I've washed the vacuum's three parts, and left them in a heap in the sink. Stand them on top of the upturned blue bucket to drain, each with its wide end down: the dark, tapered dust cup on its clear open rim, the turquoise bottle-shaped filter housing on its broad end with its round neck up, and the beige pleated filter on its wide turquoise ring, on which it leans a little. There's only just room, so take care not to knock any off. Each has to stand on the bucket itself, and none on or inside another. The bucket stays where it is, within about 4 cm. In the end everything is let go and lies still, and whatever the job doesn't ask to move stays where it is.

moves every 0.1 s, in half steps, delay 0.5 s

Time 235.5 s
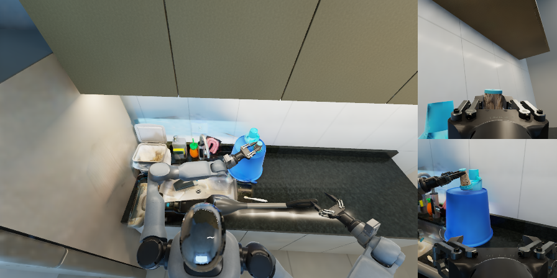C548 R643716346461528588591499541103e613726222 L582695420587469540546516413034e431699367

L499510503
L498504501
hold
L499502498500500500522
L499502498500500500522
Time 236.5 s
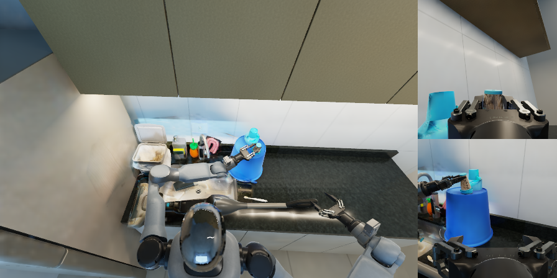C548 R643716346461528588591499541103e613726222 L582698420586469540546516413049e430704367

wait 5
L485500493
L469500485
L444504473501500502500
L429504462503502503500
L432522463515500518500
L442538468527498529500
L448546474534496537500
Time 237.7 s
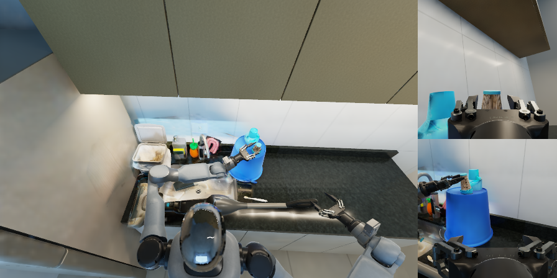C548 R643716346461528588591499541103e613726222 L579699419586469541547516413054e426703366

L450554480536496542500
L450552480538496542500
L449552482538494542500
L450556480536496542500
L450552480536496542500
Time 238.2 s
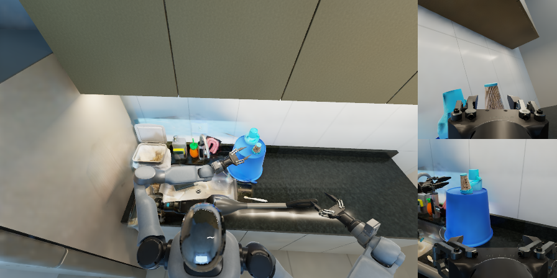C548 R643716346461528588591499541103e613726222 L562707412590479537543540419054e410696361

L447556483536498542500
L446556481534500543500
L441558485531500546509e486432467
L443556484531504546509e494430466
L440558485529508547515
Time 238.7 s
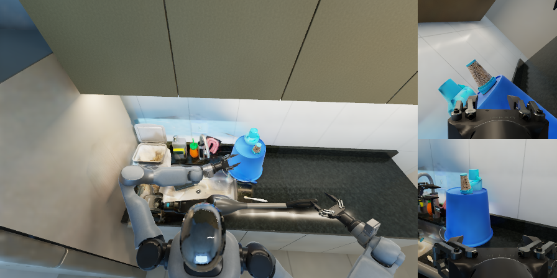C548 R643716346461528588591499541103e613726222 L549721408592503538522579442054e400683354

L435562489526508548511
L432562493522510550518
L433562490520512550513
L430562493520514550518e529434473
L428562494520516550512e536434475
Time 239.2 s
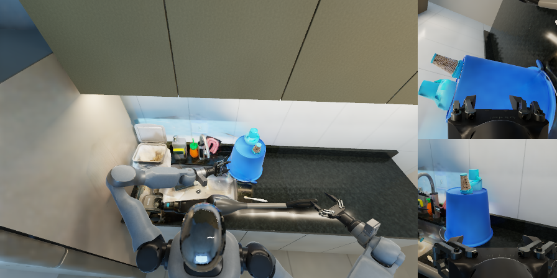C548 R643716346461528588591499541103e613726222 L535738403587529540483594469065e397668346

L421562499519520548514
L419562499517524547509
L411560506514528546508
L410556509515530543505
L403558513515532541500
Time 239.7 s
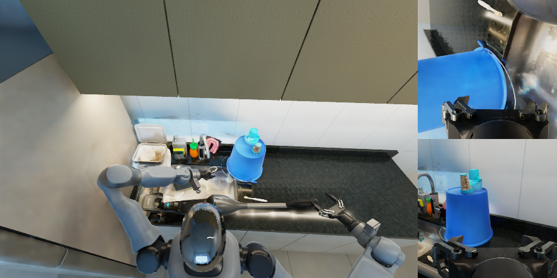C548 R643716346461528588591499541103e613726222 L516755401571559539439579492091e400655339

L402558512510536541500e539478503
L404554517510536539500e546482509
L407550518510538539500
L412546515508538540500
L416544515505538538500
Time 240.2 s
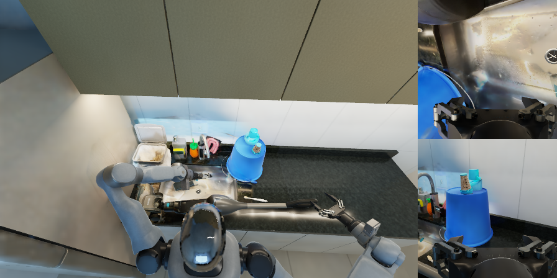C548 R643716346461528588591499541103e613726222 L494772400552580531415547523102e408646336

L423540515505540537500
L425538516505540538500
L431534514505542537500
L434532513503542537500e521518522
L439530513501536533500e507520521
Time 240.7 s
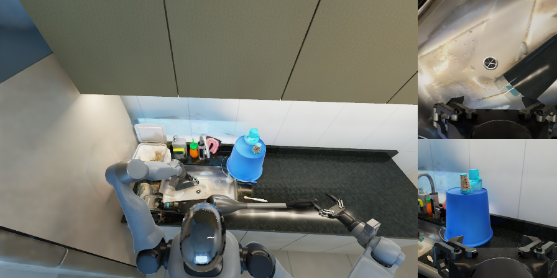C548 R643716346461528588591499541103e613726222 L470786403530593521419513558102e417644339

L455524512501532527500
L467518508501524521500
L474514505501518515500e491514510
L486508503501510508500e479512506
hold
